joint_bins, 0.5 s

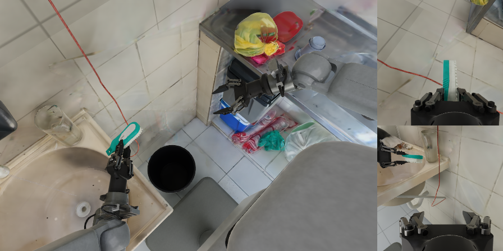R joints 8 -31 -54 123 72 -13 -43, 356 -306 146, 54 62 -57, 73 -69 -5, 79. L joints -56 -62 132 -127 -38 3 -64, 467 2 132, 71 -70 -13, -39 -22 -90, 25. Camera 142 28 871, 28 -27 -92, -70 -72 0

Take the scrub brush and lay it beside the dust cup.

126 164 150 114 123 103 105 222 136 105 119 131 146 154 126 0
